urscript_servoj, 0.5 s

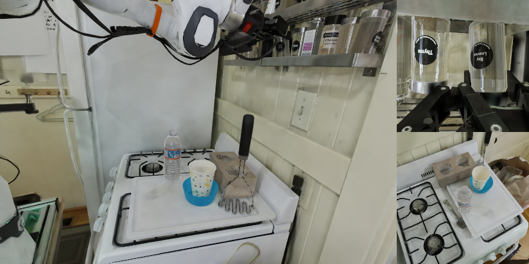R joints 9 7 -13 -104 8 189 -10, 788 -57 591, 97 -9 -22, 7 100 -6, 43. Camera 259 -536 493, 45 83 -32, 89 -46 6
servoj([0.1597, 0.1289, -0.2253, -1.8177, 0.1402, 3.2964, -0.1791])
rq_move(128)

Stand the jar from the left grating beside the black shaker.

servoj([0.2276, 0.1247, -0.3163, -1.6511, 0.0908, 2.8476, -0.0914])
rq_move(244)
